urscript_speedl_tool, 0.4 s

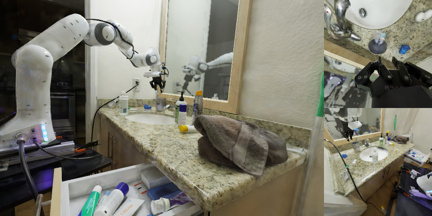R -22 51 1321, 19 95 23, -88 6 46, 45. Camera 208, 1 14 99, 100 -6 0

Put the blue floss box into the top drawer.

speedl(in_tool([-0.009, 0.108, 0.045, -0.10, -0.13, 0.02]), a=5)
rq_move(49)
